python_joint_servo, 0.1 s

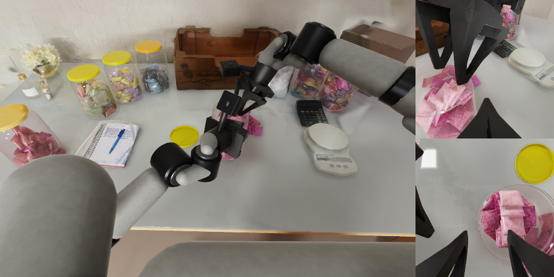R joints -51 36 -42 -103 -1 34 -82, 529 -25 231, -10 44 -89, 98 21 -1, 41. L joints 4 41 -33 -149 27 36 12, 461 -24 222, 75 -61 -26, -63 -78 1, 0. Torso joints 560. Base. Camera 65 60 586, 69 0 -72, 1 -100 0
right.servo_j([-0.888, 0.622, -0.739, -1.804, -0.023, 0.590, -1.439])
right.gripper.move(0.041)
left.servo_j([0.075, 0.719, -0.574, -2.601, 0.472, 0.627, 0.217])
left.gripper.move(0.000)
torso.move(0.560)
base.move(0.000, 0.000, 0.000)

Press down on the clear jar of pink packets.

right.gripper.move(0.042)
base.move(0.009, 0.002, 0.000)
